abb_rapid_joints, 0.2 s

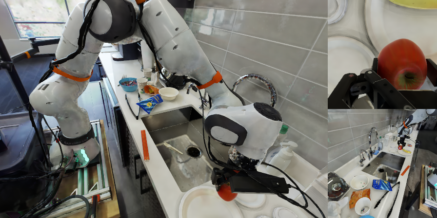R joints -23 32 -19 -107 15 136 -117, 476 -420 260, -1 0 -100, -91 41 1, 70. Camera 120 -614 810, 34 75 -56, 92 -38 5
MoveAbsJ [-23.5,31.9,-19.1,-107.0,14.8,136.1,-117.5], vmax, fine, tool0;
g_MoveTo 70.5;

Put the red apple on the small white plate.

MoveAbsJ [-23.3,37.9,-17.7,-96.8,15.5,132.1,-114.6], vmax, fine, tool0;
g_MoveTo 30.9;
